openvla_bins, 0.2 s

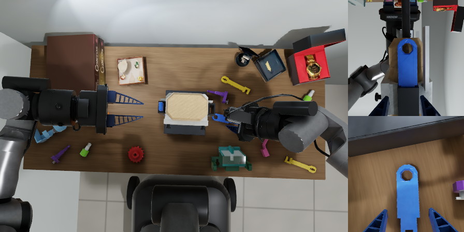R 194 13 820, -45 -5 89, 22 -97 6, 42. L -91 -15 614, 97 4 22, 3 -100 6, 30. Camera 858, -4 -6 -100

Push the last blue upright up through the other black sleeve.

126 128 131 128 128 128 108 128 128 128 128 128 128 74
